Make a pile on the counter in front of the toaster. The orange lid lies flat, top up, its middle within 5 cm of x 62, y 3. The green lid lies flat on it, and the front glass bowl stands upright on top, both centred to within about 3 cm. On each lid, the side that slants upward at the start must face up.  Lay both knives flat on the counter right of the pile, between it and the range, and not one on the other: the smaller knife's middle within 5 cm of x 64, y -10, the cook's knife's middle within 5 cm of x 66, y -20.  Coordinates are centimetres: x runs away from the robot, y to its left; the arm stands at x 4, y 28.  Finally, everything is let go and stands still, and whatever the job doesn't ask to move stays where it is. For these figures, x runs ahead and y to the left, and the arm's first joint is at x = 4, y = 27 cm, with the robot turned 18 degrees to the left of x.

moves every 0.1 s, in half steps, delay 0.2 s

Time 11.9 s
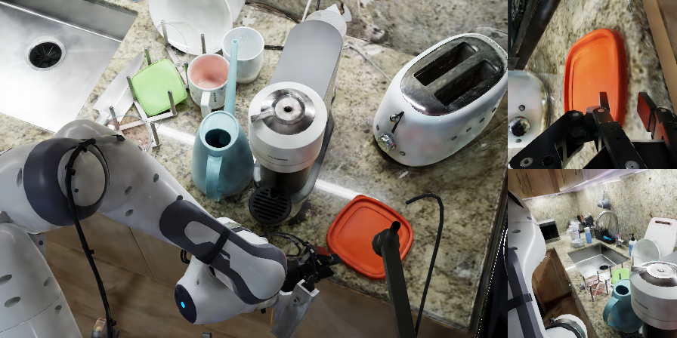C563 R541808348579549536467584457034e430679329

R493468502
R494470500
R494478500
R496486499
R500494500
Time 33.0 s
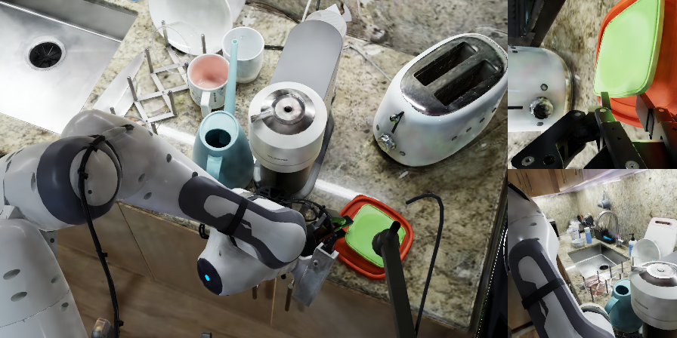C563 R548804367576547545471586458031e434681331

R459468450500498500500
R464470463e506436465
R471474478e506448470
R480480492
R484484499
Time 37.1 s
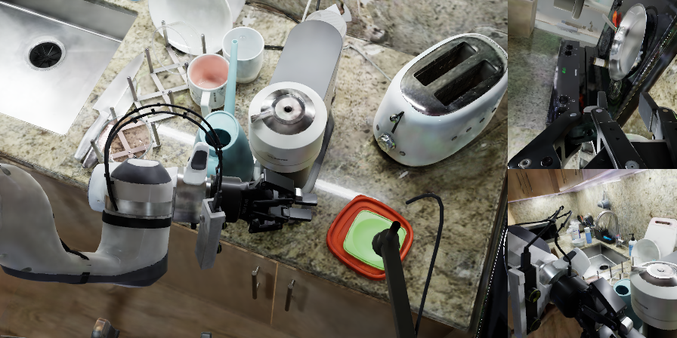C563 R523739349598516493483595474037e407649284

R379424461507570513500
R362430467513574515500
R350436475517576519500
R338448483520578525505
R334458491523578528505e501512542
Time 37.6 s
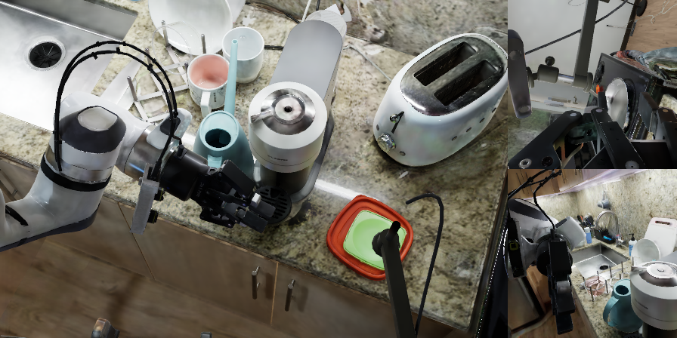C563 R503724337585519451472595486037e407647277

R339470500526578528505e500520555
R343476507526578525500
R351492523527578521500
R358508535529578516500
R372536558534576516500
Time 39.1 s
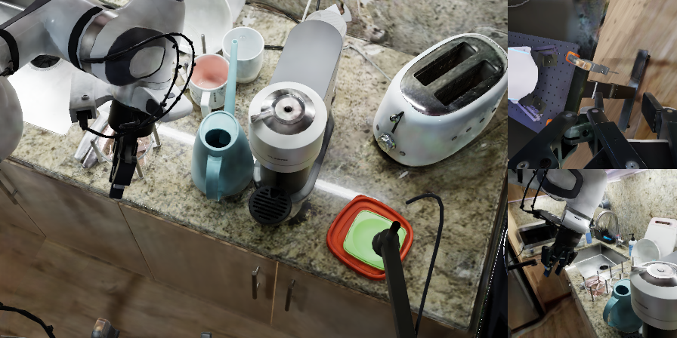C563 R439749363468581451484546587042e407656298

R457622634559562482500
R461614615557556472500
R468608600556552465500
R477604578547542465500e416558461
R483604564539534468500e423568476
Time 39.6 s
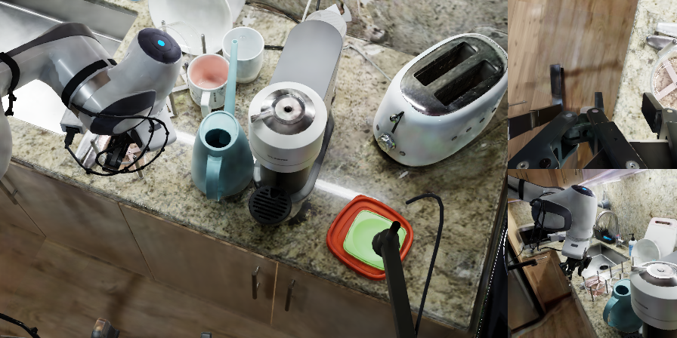C563 R431772388463593498519510598042e399661296

R492592548525524477500
R501578540517518486500
R508546532511512491500
R509520531508510497500
R508502530507506498500
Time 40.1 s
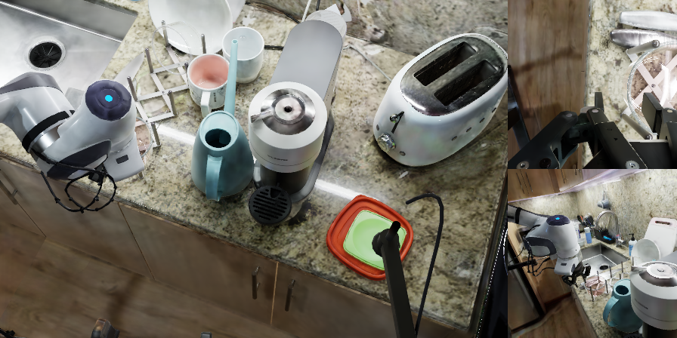C563 R425791395479596519533489594042e387671292

R505494530507506501500
R503494528507506501500
R502494524507506501500
R500498520504504501500
R497500511
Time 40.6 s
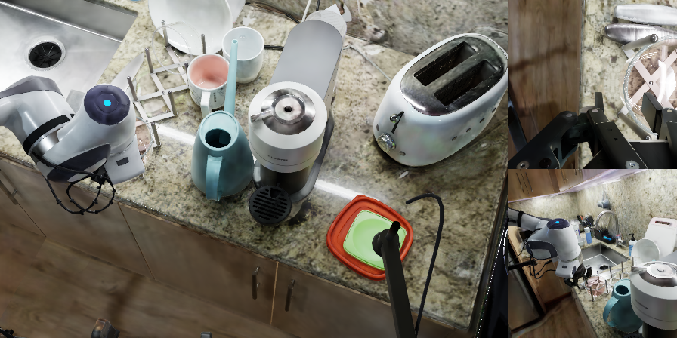C563 R427792397481596521534486593042e386674293

R497500506
hold
hold
R497498497
R497498497
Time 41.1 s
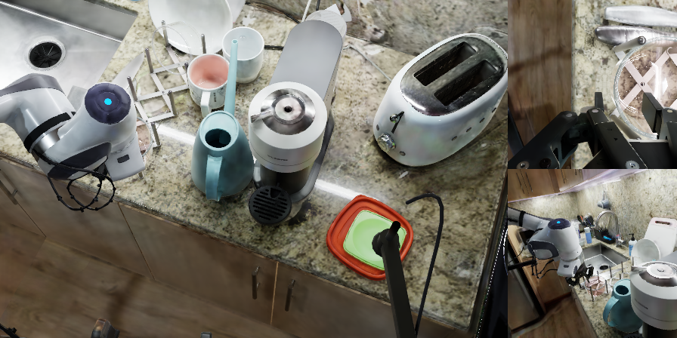C563 R427792399481596523536485592042e386674294

R497498497
R497498497
R497498497
hold
hold
hold
hold
R503500497
R503500497
R503500497
R503500497
R503500497
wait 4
R500514500
R500526500
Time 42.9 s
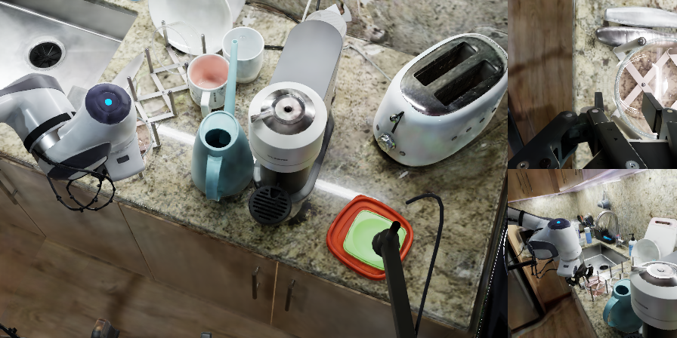C563 R427792399481595523536485592042e386674294

R500538503500496500500
R502544507
R502542513
R503540520
R503538523
R505538524504496496500
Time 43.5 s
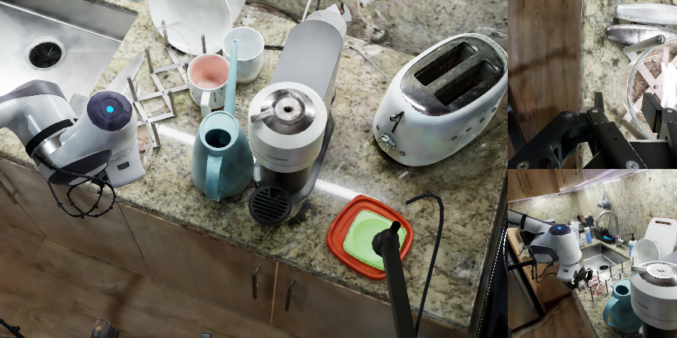C563 R425797397480596521536487592042e387675296

R506536523504496496500
R506536523503496494500
R507532521
R509528520
R510524518
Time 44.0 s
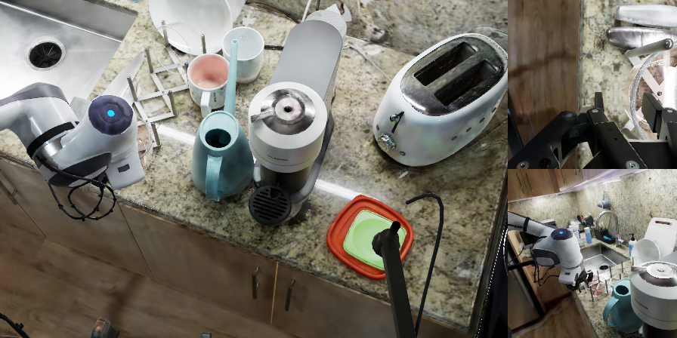C563 R424801398479595522535487593042e387677297

R510522515
R510520515
R510518515
R510518515503498497460
R512518514503500497460
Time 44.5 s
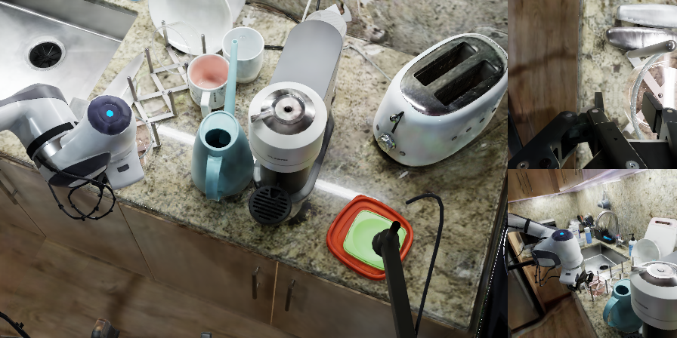C563 R424802399480595522535486593042e386678298

R512518511501500499461
R509514508500498497470
R503508506500498500481
R497502500500498500490
R498500493499500501494
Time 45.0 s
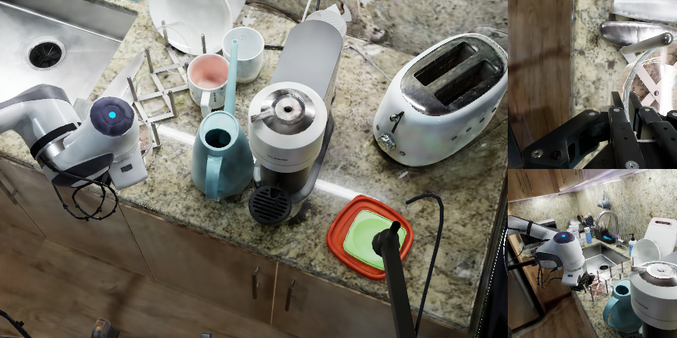C563 R426804401481595523534484593009e385681299

R498500493499500501494
R498500493499500501494
R498500493
R498500493
R498500493
R498500493
R498500493
R498500493
R500500494
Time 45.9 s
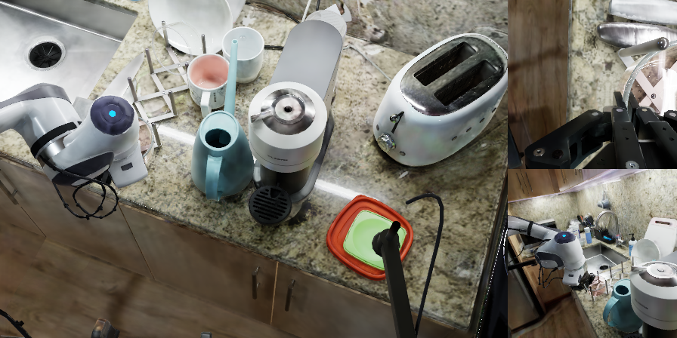C563 R426804401481595523534484593006e385682300

R499500496
R499500496
R499476496
R499450496
R500420497
R499392501
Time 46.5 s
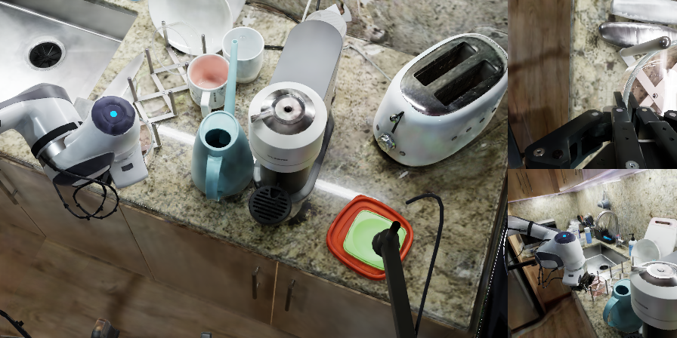C563 R426804401480595523534485593006e385681299

R496364496
R490346490
R471352464510510504494e532382398
R454366439520514505494e531382364
R434424401526514505494
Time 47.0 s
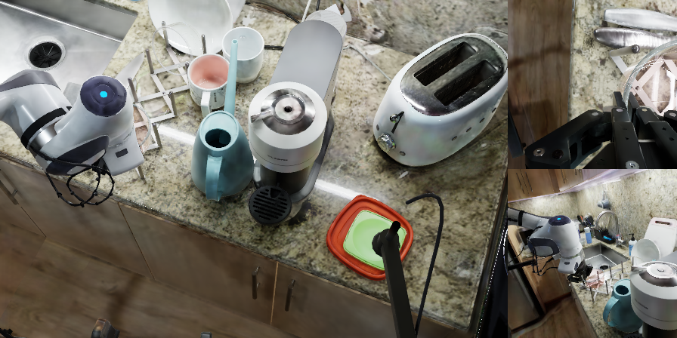C563 R426788400482596522532484593006e384675291

R422476370528514505494
R435530357526502502494
R459558355520490497494
R499564391515474493494
R524560429513462493494
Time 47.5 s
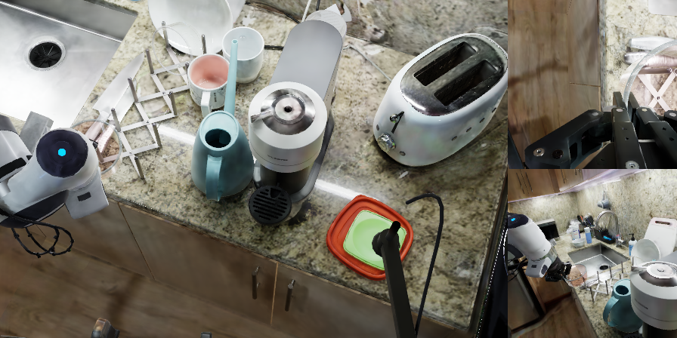C563 R414782380480591536537473589006e384663267

R542548474511452494495e510496554
R548540502510446498495e507502585
R561530517511440500495
R570524523511438500495
R595514514510436496495
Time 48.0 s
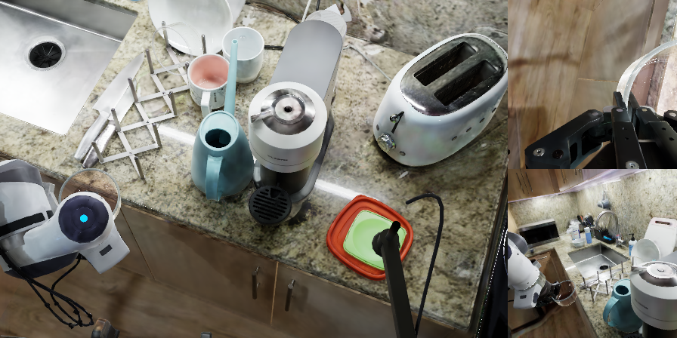C563 R417796362473591532510470595006e383665265

R613508498507432490495
R637498479503432486495
R654488467500434483495
R665480459498440484495e550506604
R669480451497444486495e560504602
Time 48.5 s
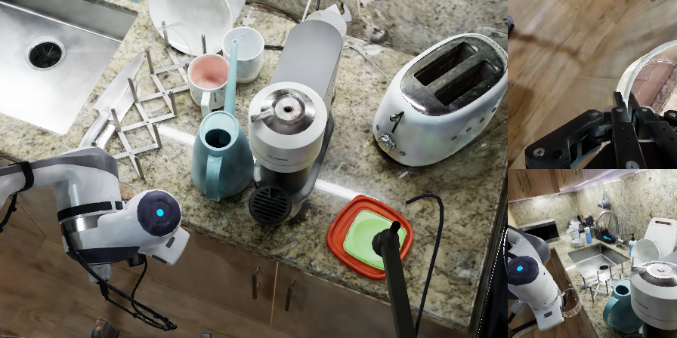C563 R436800357464591521470467590006e386668284

R670480450496450487495
R672480451494454489495
R676478458491454489495
R682476464490452490495
R688468475487450490495e605520604
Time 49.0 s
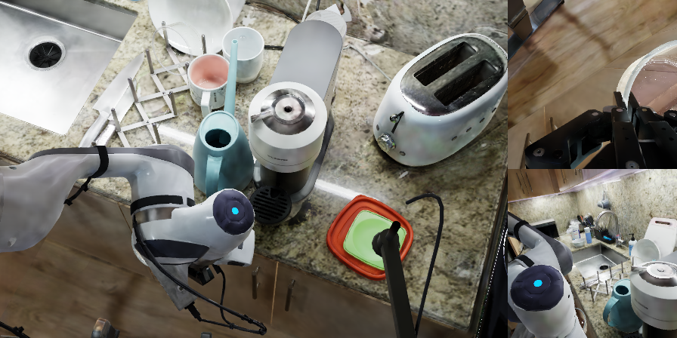C563 R466799343466594506440473575006e396670302

R693460483484450490495e615522597
R694456498483452492495
R693454508481456493495
R686460518483464492495
R682466525484472490495
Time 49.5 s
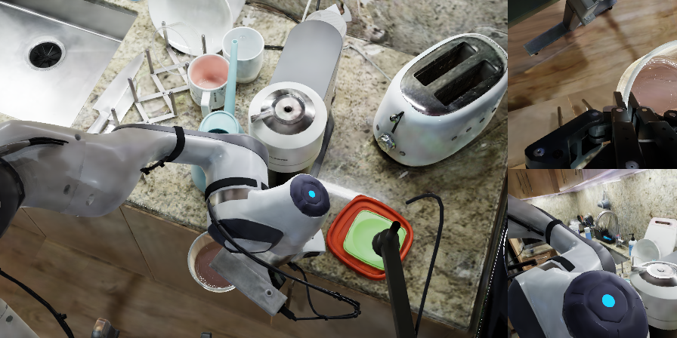C563 R497795335470595491420480556006e413674320

R675474535487482490495e623534551
R672478540488490489495e625532543
R671482550493498490495
R674484559498506490495
R679486564500514492495
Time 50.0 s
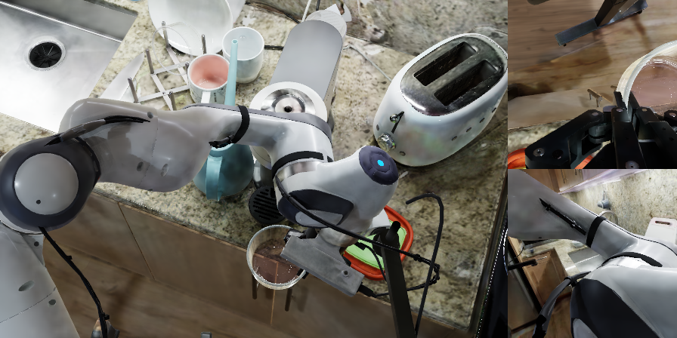C563 R526791339475595483413485547006e434680330

R684488569500520492495
R684488566501526496495
R681486563500530500495
R650504555497528503495
R620522549494524503495
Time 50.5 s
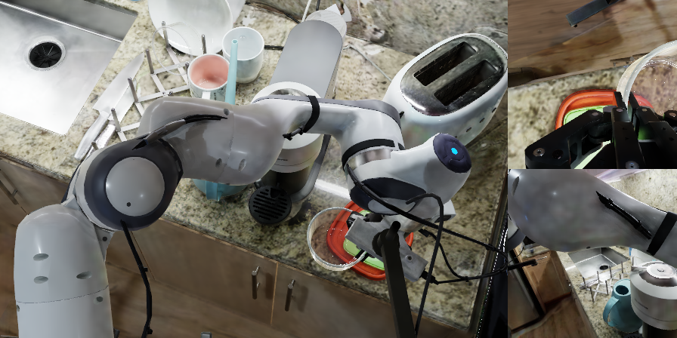C563 R554790347475596488418485555006e459686333

R580542544493514502495
R552554541493508499495e568554487
R533540535493504496495e541536492
R525518529494504494495
R527498521496504493495
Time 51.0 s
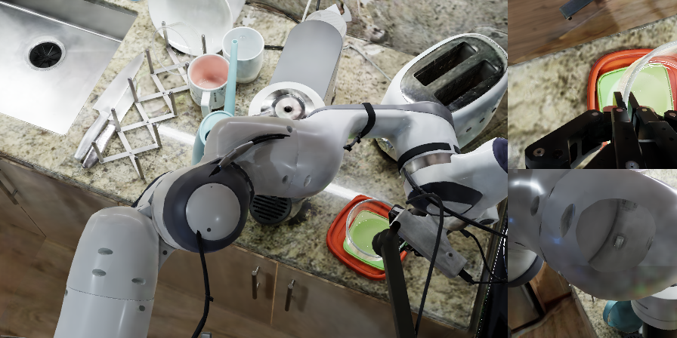C563 R569797352469595491425481563006e479695330

R530486518497504492495
R530484512497504492495
R528484511497504492495
R526488508498502493495
R517492502
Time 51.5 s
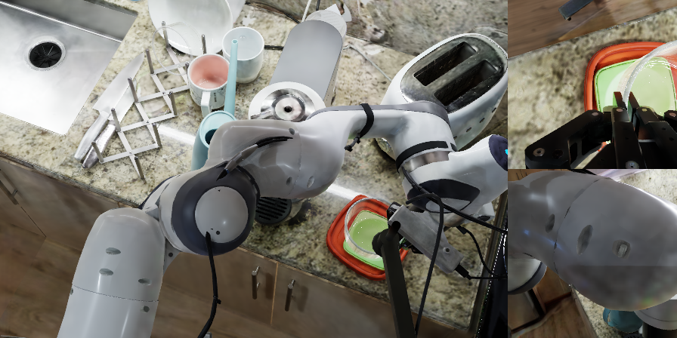C563 R570799354469595490425482564006e481698330

R508496500
hold
R496500501
R496500501
R496498501
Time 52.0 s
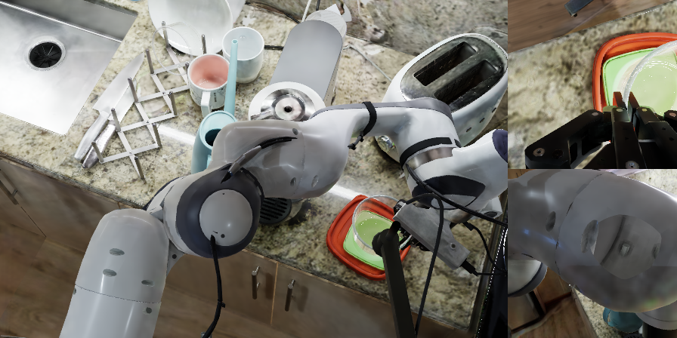C563 R573798355472595489425485565006e482698329

R497496500
R497496500
R497496500
R496498499
R496500499
R497500497
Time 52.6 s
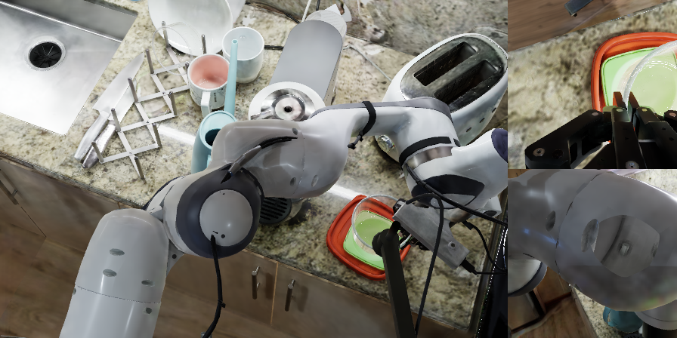C563 R573798355472595490425485565006e482698329

R497500497
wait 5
R496512499
R493522496
R493530496
R496532496
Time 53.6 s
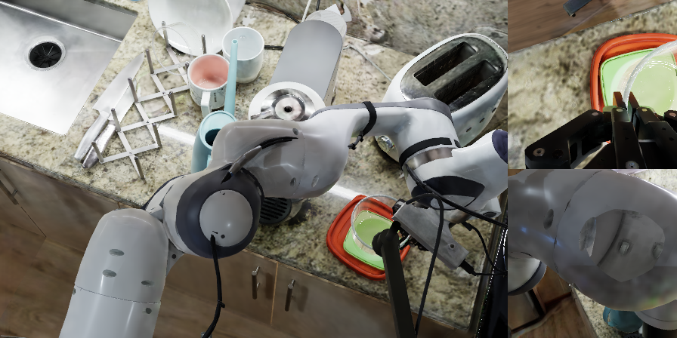C563 R573798355471595490426484565006e482697329

R500526497
R503522497
R506516497
R507514498
R507512498
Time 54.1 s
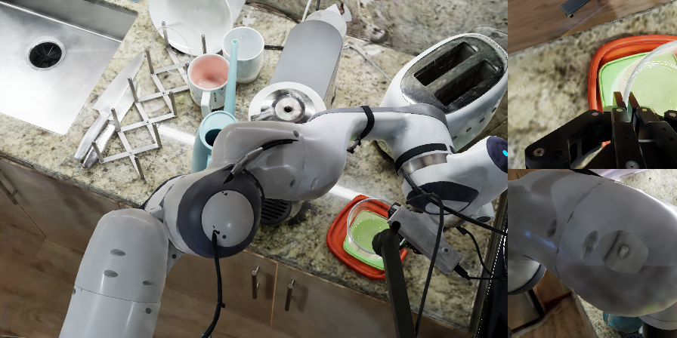C563 R571802355471595490426484565006e482698329

R507512498
R507512498499498499532
R507512498499498499532
R507512498499498499530
R507512498499498499520
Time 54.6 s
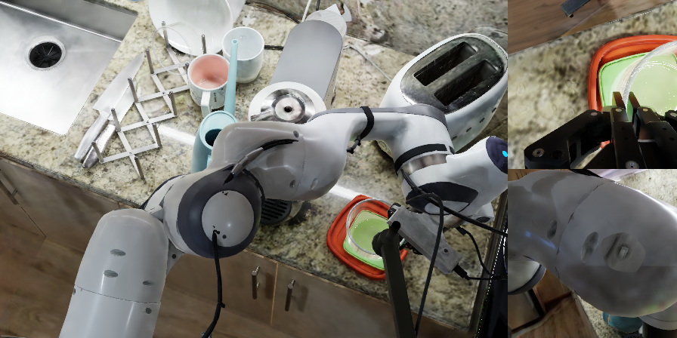C563 R571802355471595490426484565013e482698329

R507510498499498499511
R508508500
R507506501
R504502501
hold
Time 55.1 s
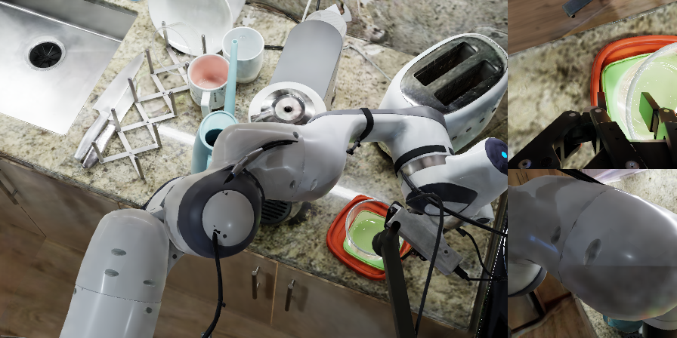C563 R571803354471595490425484565038e482699330

hold
hold
R497498500
R496498501
R496498501
R496498501
R497498500
R497498500
R497498500
R497498500
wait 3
R507470504
R516440507
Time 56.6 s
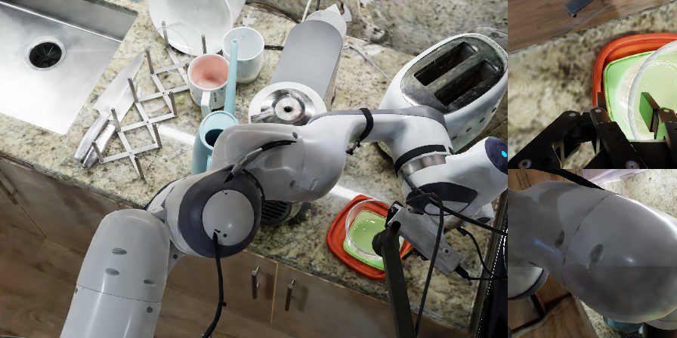C563 R572803354471595489425485565038e482700330

R503414514503496494500
R486398520505494489500
R433412524510490487500
R380432521511486486500
R335464507513484490500
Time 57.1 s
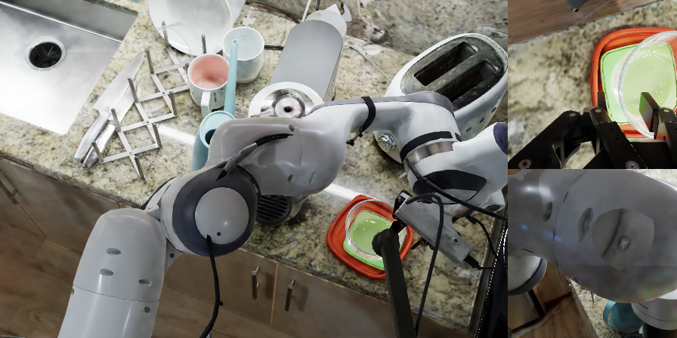C563 R574793358475596491424486563038e479696330

R307488492515484493500e320376488
R299508467514486497500e331378468
R298514450513488501500
R301518439511490503500
R304518439511492503500
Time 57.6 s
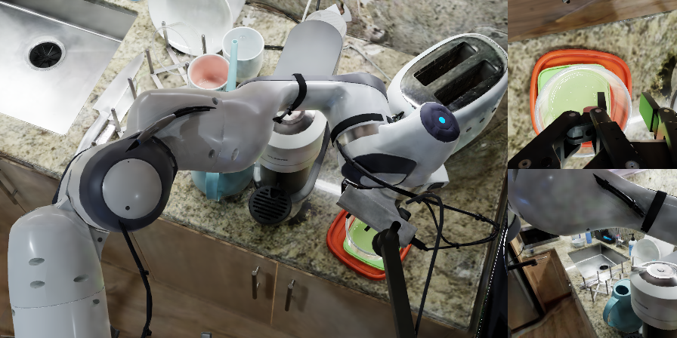C563 R547787362480598495417486554038e453681331

R305520454513496501500
R304520467514500500500
R306518485516500498504e402406394
R309514497515502495500e412412387
R312506514513504493505
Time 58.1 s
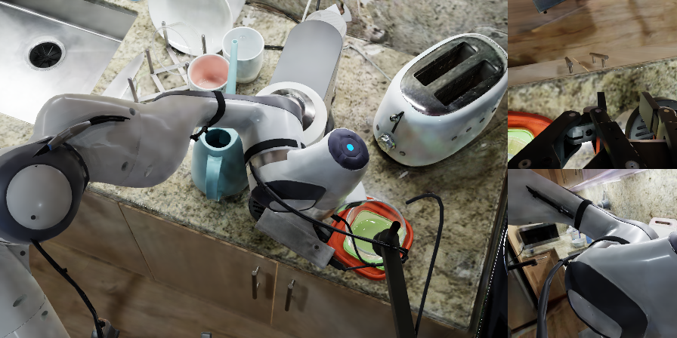C563 R512791356478598499415481549038e428668321

R317498526514506491500
R324488542511506488500
R333482550510504487500
R344472564507504484500e442468402
R353466575508504483500e449480415
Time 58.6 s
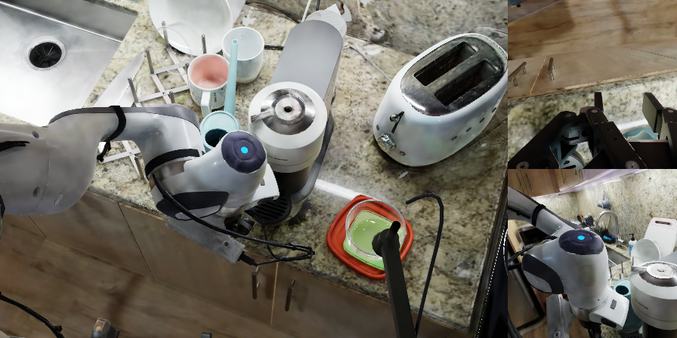C563 R476793363481598505413481547043e409660304

R363458588510502481500
R370450597510500481500
R383446610509498479500
R392446618511498474500
R401452629512496470500
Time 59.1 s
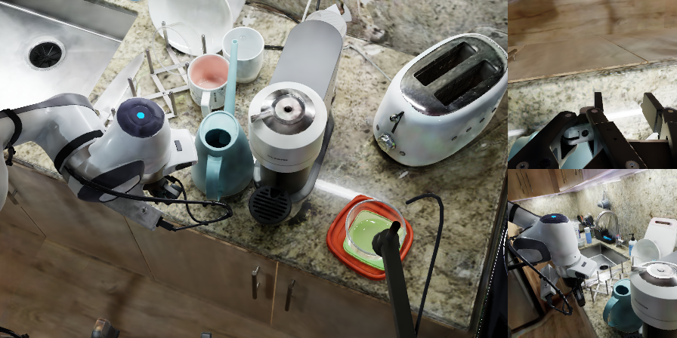C563 R445787379488599509412486545043e397659290

R404462635515496467500e445560502
R404480640516496466500e444576518
R402494645518494464500
R405518650519494466500
R411538653521494464500
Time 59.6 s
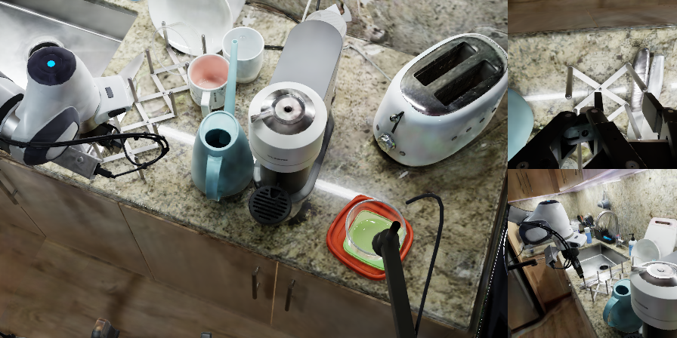C563 R421778401499599517409492541043e389666288

R439574644516496466500
R463604631515496467500
R496618605511498474500
R519618582507498481500
R524598562505500489500
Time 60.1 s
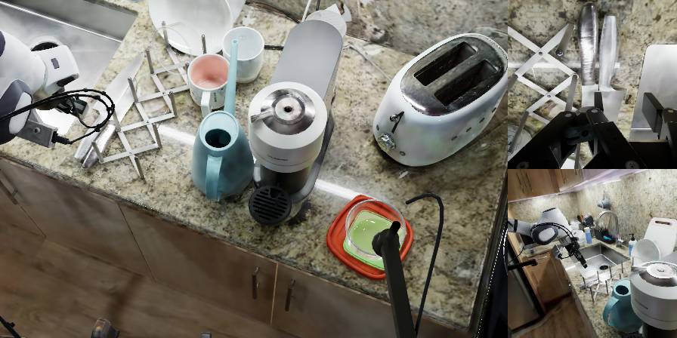C563 R404787424513596526407502537043e381685296

R518576551506500494500
R505544538507500498500
R496520527506500500500e512512520
R493506519506500500500e507500510
R492500514
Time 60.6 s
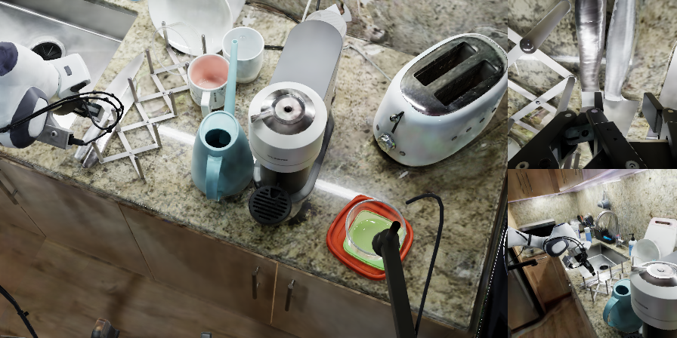C563 R409803432519595526407509536043e382699305

R495500511
R497500509
R499502504
hold
hold
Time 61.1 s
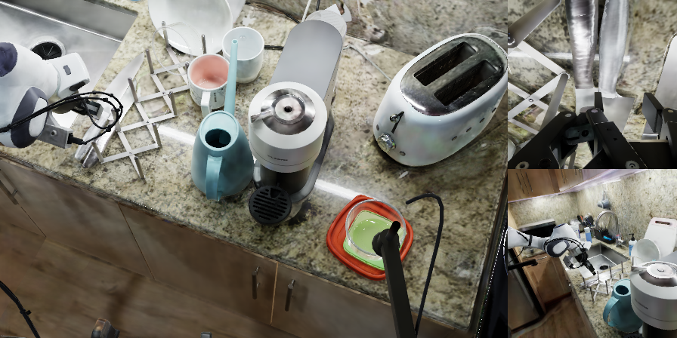C563 R408804433519594528407508537043e383700306

hold
R499496499
R499496499
R499496499
R500498497
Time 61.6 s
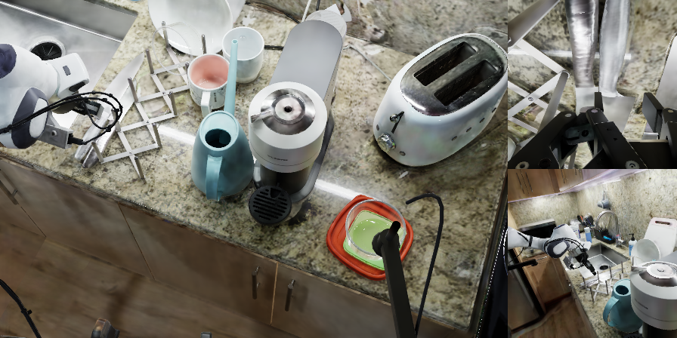C563 R408804434520594529407508537043e383700306

hold
R501502496
R501502496
R501502496
hold
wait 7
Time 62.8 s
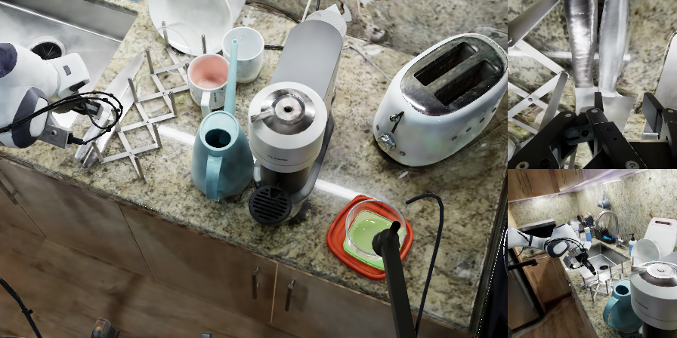C563 R408804434519594528407508537043e383700307

R501510499
R503522497
R503532497500496500500
R504536501
R507536507
R509534511
R509530514
R507528515
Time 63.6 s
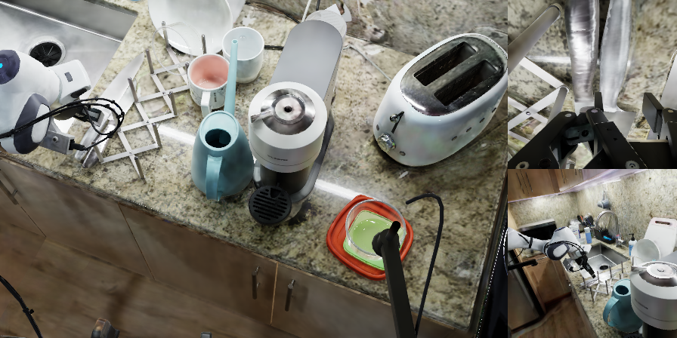C563 R408808431518595527407508536043e383700307

R506526517
R505524518506498500500
R503520520506498500500
R503518520506498500500
R502516521506498500494
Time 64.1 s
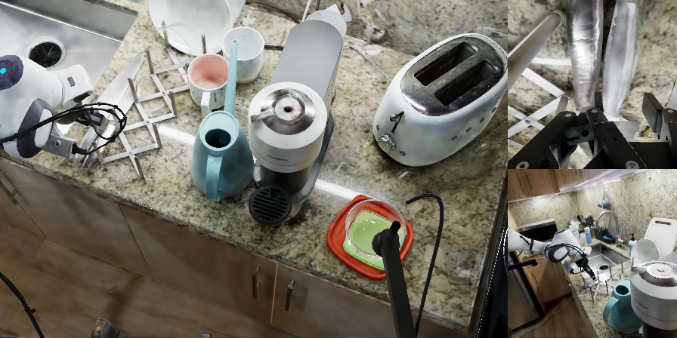C563 R408811431519595527407508536043e384701308

R500516523506500500494
R498516523506500500489
R496516524506500500494
R498514523506500500495
R500514523
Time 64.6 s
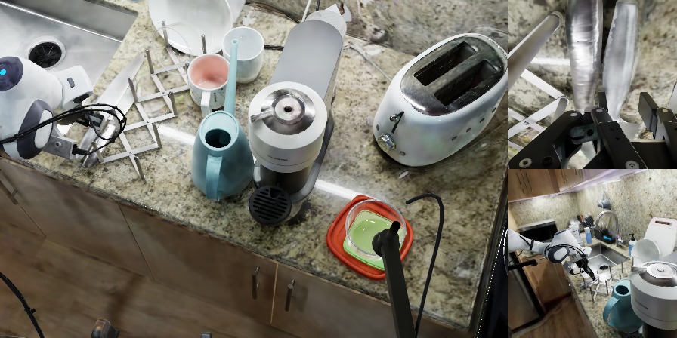C563 R408812431519595527407509535034e384701308

R500516523
R500516523
R500516523
R502514518
R503512514
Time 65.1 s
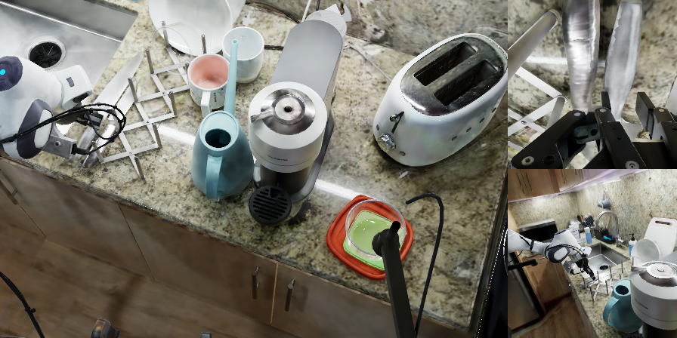C563 R407812432519594527407508535031e384702308

R502506510
R500498506
R500492503
R500492497
R500494497
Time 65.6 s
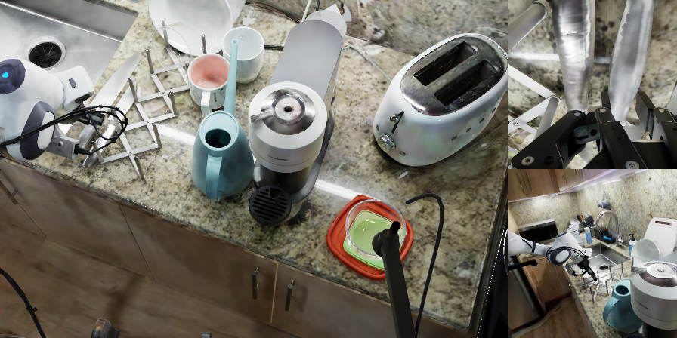C563 R408814434519594529407508535031e384706309

R500496494
R498496493
R498498493
R498498493
R498498493
R498498493
R498498493
R498498493
R498498493
R498498493
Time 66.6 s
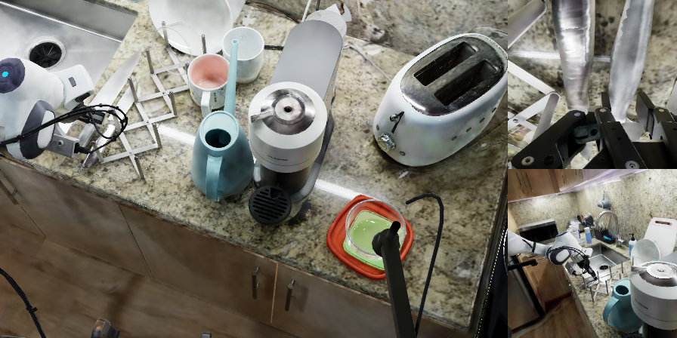C563 R408814434519594530407508535031e384706309

R500498494
R500498494
hold
hold
hold
